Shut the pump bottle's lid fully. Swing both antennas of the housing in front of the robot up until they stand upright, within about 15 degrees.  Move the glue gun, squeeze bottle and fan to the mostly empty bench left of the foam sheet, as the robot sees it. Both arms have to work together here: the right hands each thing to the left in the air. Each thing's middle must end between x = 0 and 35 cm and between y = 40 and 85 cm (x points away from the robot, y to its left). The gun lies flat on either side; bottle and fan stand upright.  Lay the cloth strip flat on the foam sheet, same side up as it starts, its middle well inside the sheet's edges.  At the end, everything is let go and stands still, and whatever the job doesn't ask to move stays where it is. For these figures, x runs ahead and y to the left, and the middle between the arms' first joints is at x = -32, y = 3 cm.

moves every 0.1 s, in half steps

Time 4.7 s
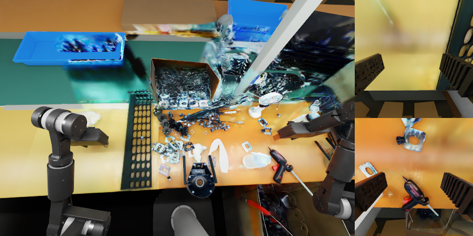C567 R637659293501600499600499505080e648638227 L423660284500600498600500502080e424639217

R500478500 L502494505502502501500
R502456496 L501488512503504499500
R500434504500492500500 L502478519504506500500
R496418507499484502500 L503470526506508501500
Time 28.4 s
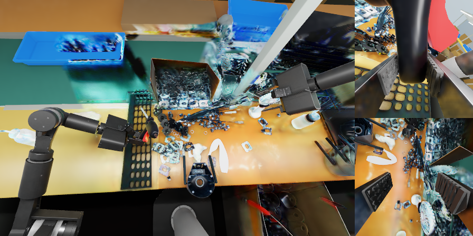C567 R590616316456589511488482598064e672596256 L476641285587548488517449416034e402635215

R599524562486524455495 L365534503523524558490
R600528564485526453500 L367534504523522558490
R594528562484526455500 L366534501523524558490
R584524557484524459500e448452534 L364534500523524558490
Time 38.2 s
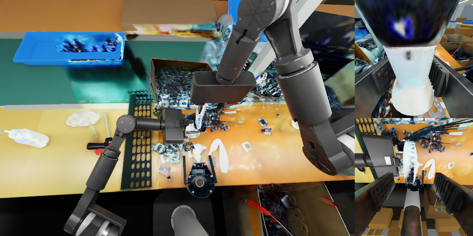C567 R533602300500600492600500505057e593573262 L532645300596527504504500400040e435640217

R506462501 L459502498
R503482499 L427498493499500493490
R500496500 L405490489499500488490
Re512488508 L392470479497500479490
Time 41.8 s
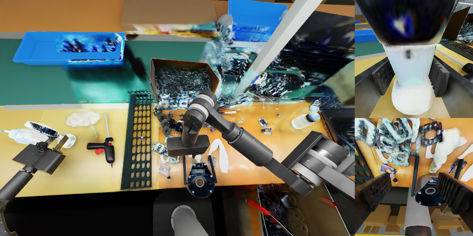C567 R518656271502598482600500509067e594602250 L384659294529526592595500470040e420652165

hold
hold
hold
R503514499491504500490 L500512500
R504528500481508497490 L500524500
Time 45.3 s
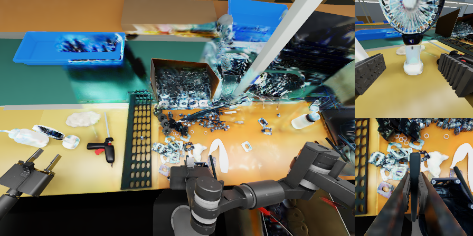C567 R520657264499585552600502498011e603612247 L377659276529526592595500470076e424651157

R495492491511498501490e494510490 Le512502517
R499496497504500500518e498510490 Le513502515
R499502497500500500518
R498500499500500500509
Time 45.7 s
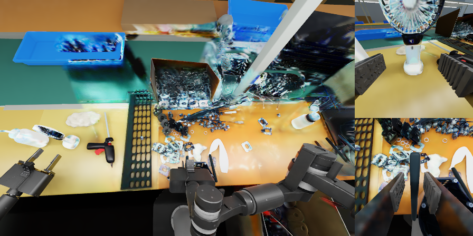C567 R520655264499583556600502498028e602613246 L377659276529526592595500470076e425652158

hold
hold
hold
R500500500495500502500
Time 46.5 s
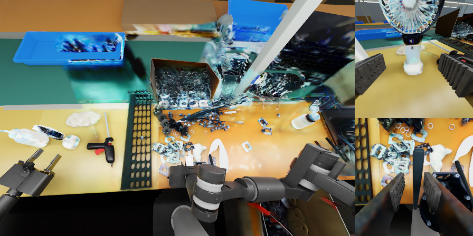C567 R519655262497594535600503500028e602612246 L377660275529526592595500470076e425652159

R502500501448500501500 Le512502517
R503500504442502500500
R501500503439502501500
R499498502441502502500
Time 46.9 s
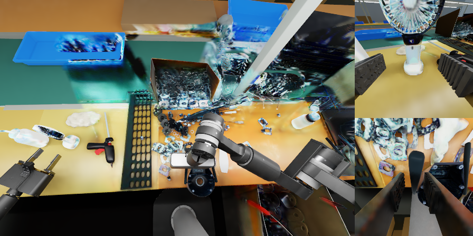C567 R520656262497600492600503499028e601610247 L377659276529526592595500470076e426652160

R499498502444502501500
R499498502453502501494 Le514502518
R498498499458502499494 Le513502520
R498498499471500499500
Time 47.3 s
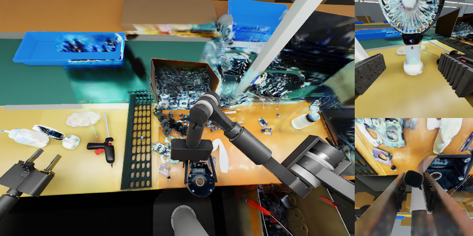C567 R520656261497592460600502498023e595606248 L377659276529526592595500470076e428652162

R497496501484500501500
R498498499493500501500
hold
hold
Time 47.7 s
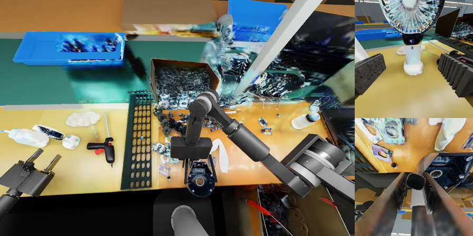C567 R520656261497589454600503498022e594604249 L377659276529526592595500470076e428652162

hold
hold
hold
R500500500500500500477
R500500500500500500477
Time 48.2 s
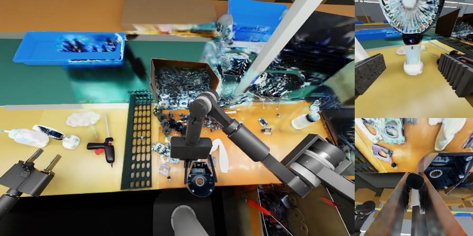C567 R520656261497589454600503498011e594604249 L377659276529526592595500470076e428652163

R500500500500500500490
R500500500500500500490
R500500500500500500490
R501498498504500500490
R500496496509500500490
R499490488520500501490
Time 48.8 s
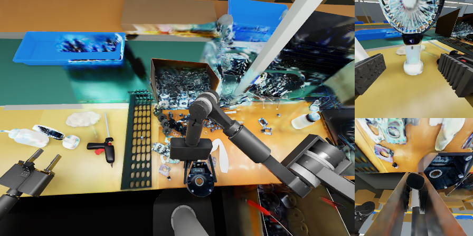C567 R519655261497590457600503498011e594604249 L377659276529526592595500470076e428652163

R501488485529500501490
R502486477538498501490
R501484471545498500490
R499484466548498501490e524512501
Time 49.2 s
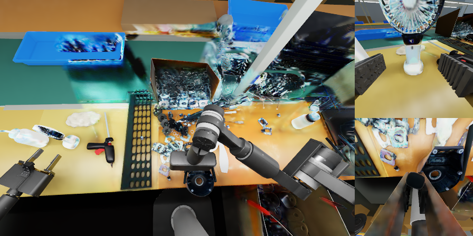C567 R519651256496599488600504498011e599610247 L377659276529526592595500470076e428652163

R498486463550498502490e519506503
R502488465549496500490
R501492462547496501490
R499496466539498501490
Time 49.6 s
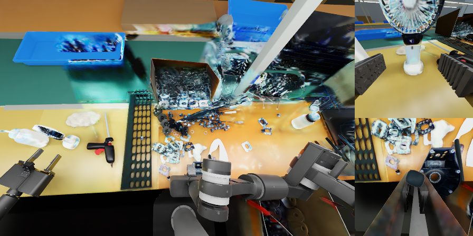C567 R519648249495597524600505500011e600611246 L377659276529526592595500470076e428652163

R499498470531496500490
R499500479522498500490
R499502484513498500490
R500502491504500500526
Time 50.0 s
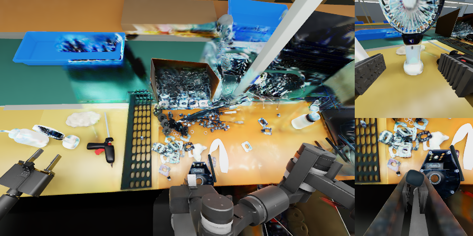C567 R519648246495592538600505502011e598611245 L377659276529526592595500470076e428652163

R500502496500500500526
R500502500500500500514
hold
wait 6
R500494522
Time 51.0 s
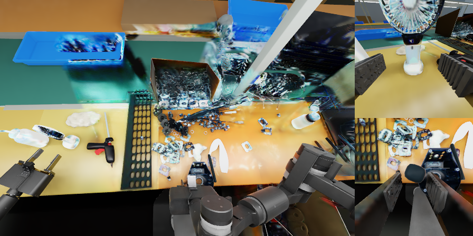C567 R519648246495592538600505502036e599611246 L377659276529526592595500470076e428652163

R500490545
R506486570496502498500
R511482586490502497500
R537484598466504492512
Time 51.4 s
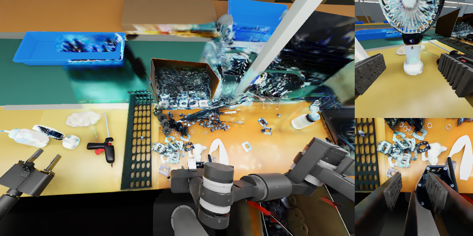C567 R521646260497596529600502502040e603607250 L377659276529526592595500470076e428652163

R558488604444508488512
R582506583436506491514
R599524553433502496510
R597534525439500501511
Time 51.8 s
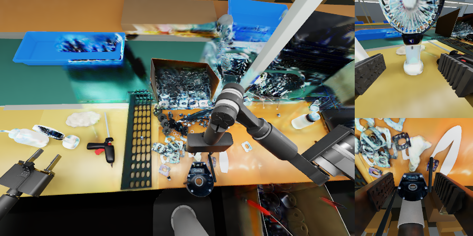C567 R536647273503599487600497503058e610603256 L377659276529526592595500470076e428652163

R590538508447498503508
R571534501462498501506e531522495
R548524497475500501500e520520492
R522512495488500503500
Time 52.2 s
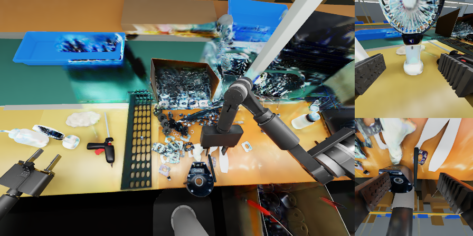C567 R550654274502591458600501506069e617606256 L377659276529526592595500470076e428652163

R506504501
hold
hold
hold
R500518500489500499488
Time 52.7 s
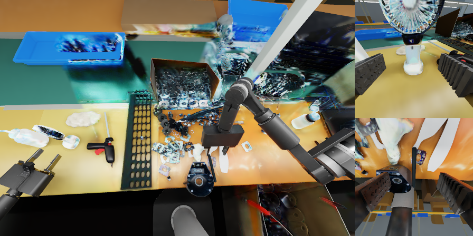C567 R552655274502590456600501506066e617606256 L377659276529526592595500470076e428652163

R499536502480500499488
R497546501476502499479
R498552499471502499482
R496550489478502500485
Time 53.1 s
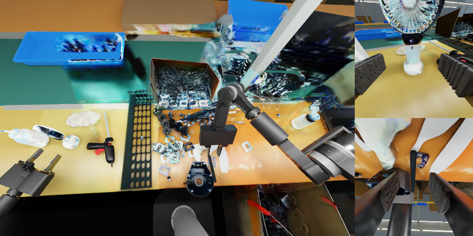C567 R552666273502580440600502505039e611604256 L377659276529526592595500470076e428652163

R494546479485502499489
R498542472492500498494
R499536470
R501528476
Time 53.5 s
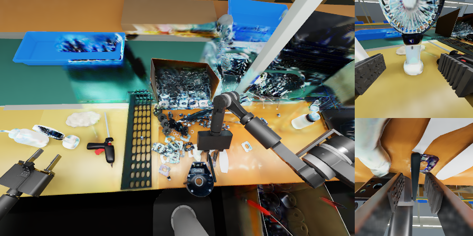C567 R551674269502577436600501505031e609606254 L377659276529526592595500470076e428652163

R501522480
R501512489500500500469
R502504496500500500469
R502500501500500500486
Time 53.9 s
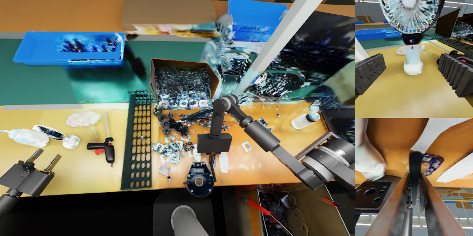C567 R551676267502577436600501505011e610608253 L377659276529526592595500470076e428652163

R500500500500500500490
R500500500500500500490
R500500500500500500490
R500498500504500500490
R502494501509500500490
R503488504518500500490
